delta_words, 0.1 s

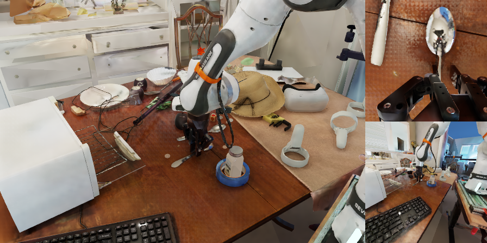R 45 678 838, -5 100 -6, 66 -1 -75, 26. Camera 694, 0 55 83, 100 0 0

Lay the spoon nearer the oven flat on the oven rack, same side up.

R left 3 down 7 away 4 tipaway 0 close 1
